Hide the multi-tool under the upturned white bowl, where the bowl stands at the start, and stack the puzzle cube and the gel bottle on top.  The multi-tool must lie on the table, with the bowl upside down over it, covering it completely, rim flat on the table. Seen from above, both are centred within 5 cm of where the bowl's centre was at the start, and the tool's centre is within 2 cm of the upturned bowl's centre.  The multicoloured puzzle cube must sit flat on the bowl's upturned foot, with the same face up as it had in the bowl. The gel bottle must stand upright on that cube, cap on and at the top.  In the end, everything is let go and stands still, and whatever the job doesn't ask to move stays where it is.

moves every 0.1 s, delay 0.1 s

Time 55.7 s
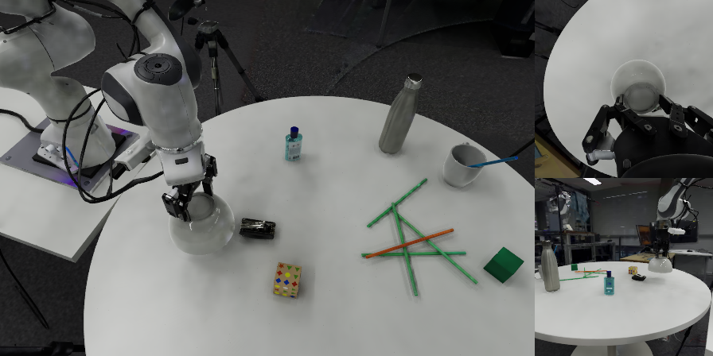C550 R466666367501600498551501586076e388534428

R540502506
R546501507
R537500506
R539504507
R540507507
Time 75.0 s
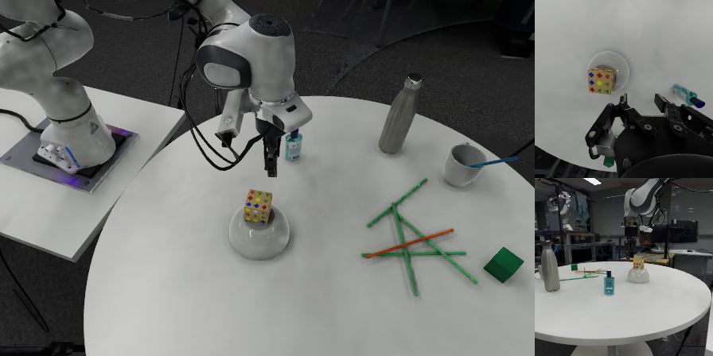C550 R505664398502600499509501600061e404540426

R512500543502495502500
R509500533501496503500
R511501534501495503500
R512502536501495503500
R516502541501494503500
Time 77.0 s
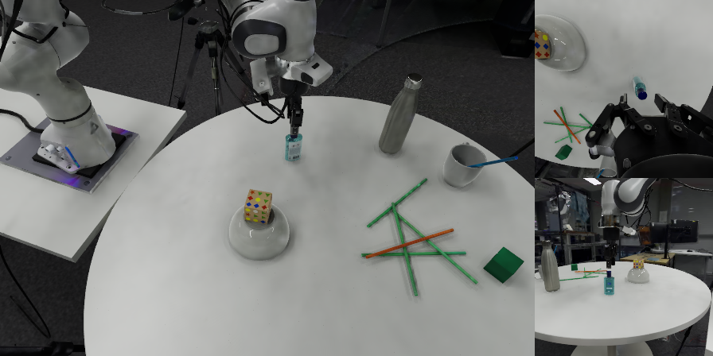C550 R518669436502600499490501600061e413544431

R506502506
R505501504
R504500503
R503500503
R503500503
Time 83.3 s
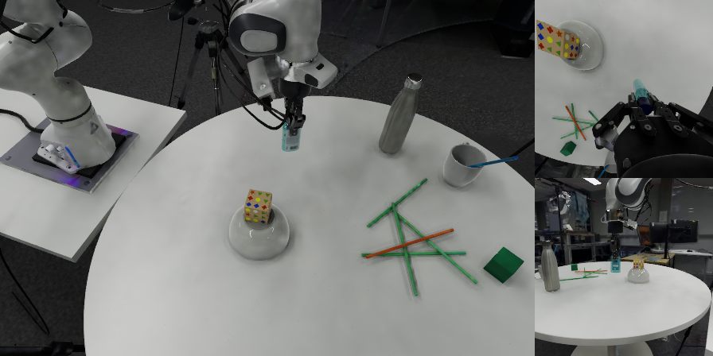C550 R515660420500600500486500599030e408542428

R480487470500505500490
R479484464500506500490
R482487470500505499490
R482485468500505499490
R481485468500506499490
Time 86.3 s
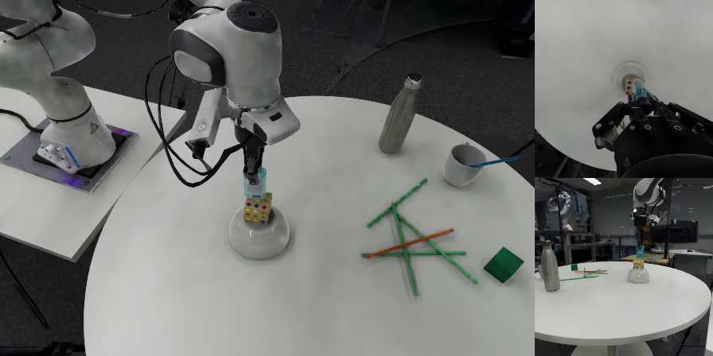C550 R495649374497600502511499599030e397538424

R505506495498501497490
R504506496498501497490
R503506496
R502504498499501499524
R501502499500501500524
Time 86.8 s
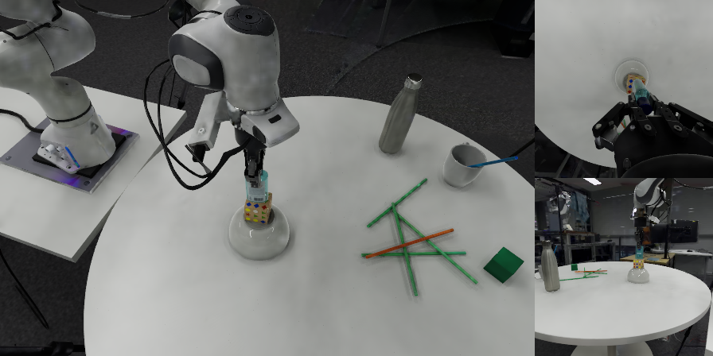C550 R495651373500600500512500599030e397538424

R501500501500501500524
R501500501500501500517
R501500501500501500509
hold
hold
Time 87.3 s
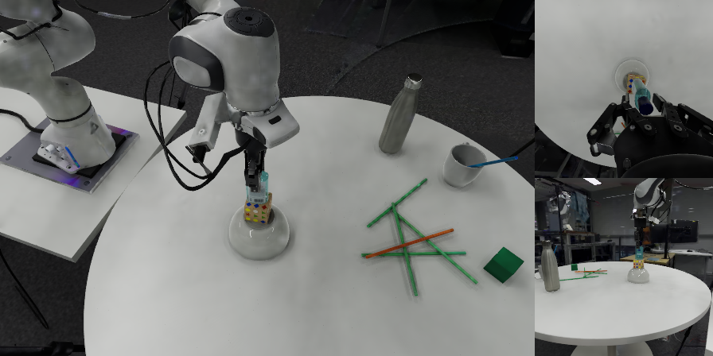C550 R496651373500600500512500599054e398538424

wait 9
R500482500
R500464500
R499447500500500500533
R497436502501500501533
R495432504501500501530
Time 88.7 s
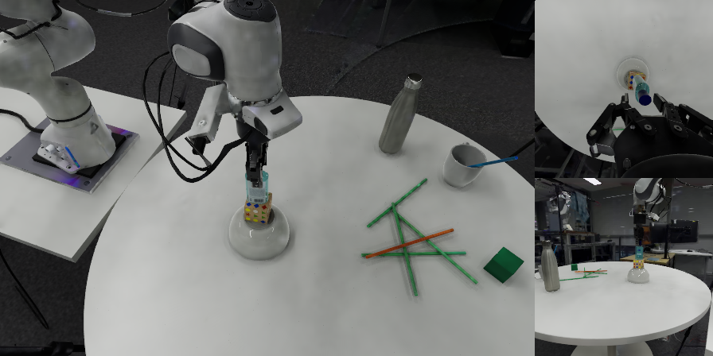C550 R497641372501600499513501599066e396537426

R495432505502499501522
R495452505502499501513
R496472505
R496489505503498501500
R496498505503498502500
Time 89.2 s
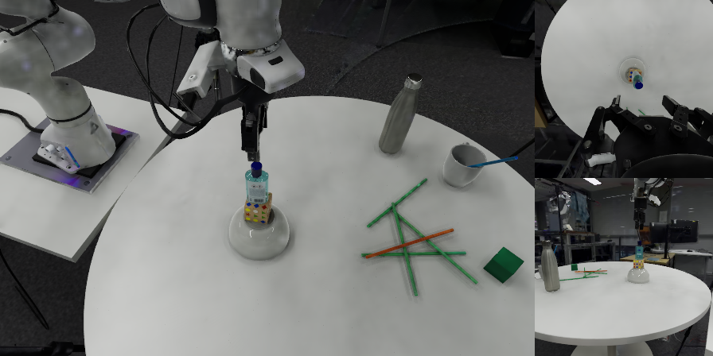C550 R497625372502600498514502599087e391535430

R496499504503498502500
R498498503
R500497501
R501498500
hold
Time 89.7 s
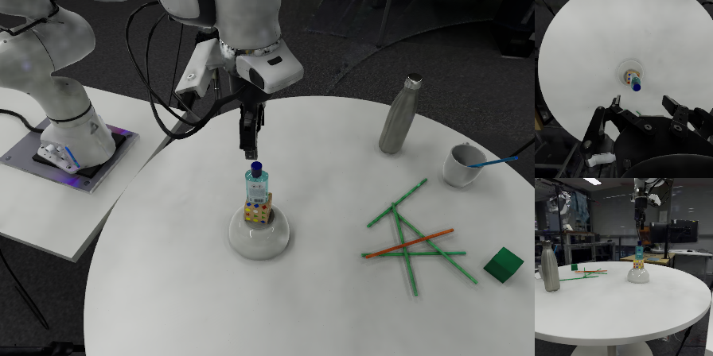C550 R495624373500600500512500599087e391535430

hold
hold
hold
hold
hold
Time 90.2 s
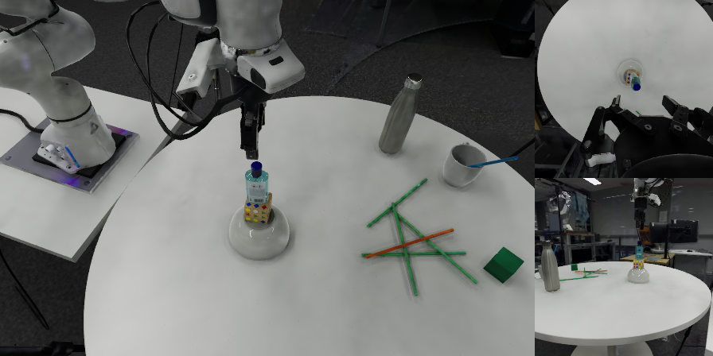C550 R496624373500600500512500599087e392535429

hold
hold
hold
hold
hold
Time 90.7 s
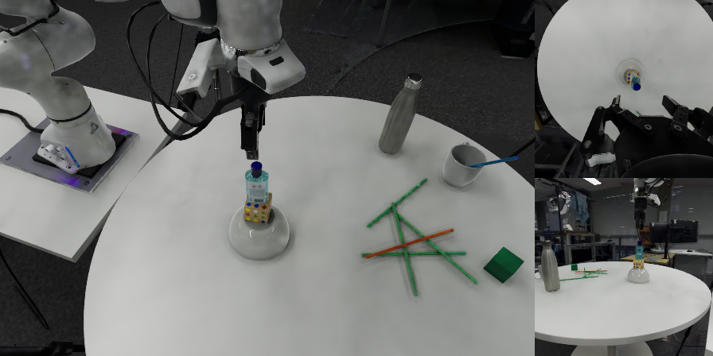C550 R496624373500600500512500599087e392535429

hold
hold
hold
hold
hold
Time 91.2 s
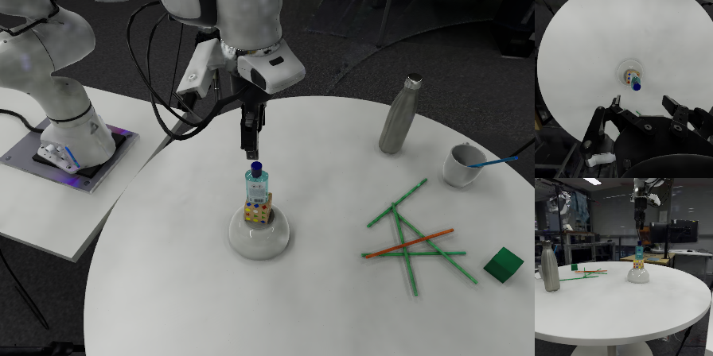C550 R496624373500600500512500599087e392535429

hold
hold
hold
hold
hold
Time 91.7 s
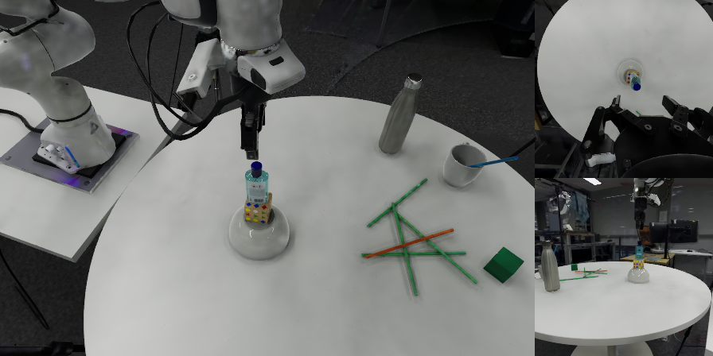C550 R496624373500600500512500599087e392535429

done
